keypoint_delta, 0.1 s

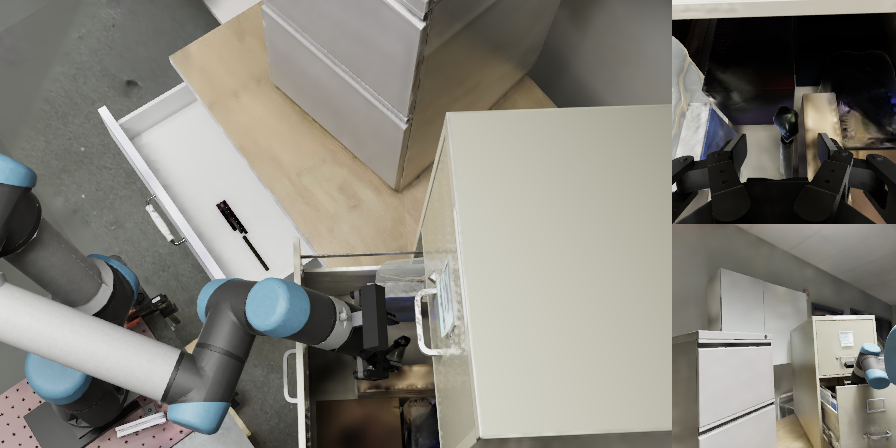R 88 1296 323, 60 80 2, 4 0 -100, 62. Camera 1645, 0 93 38, 100 0 0

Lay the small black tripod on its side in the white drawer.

R509512500500501494500500503
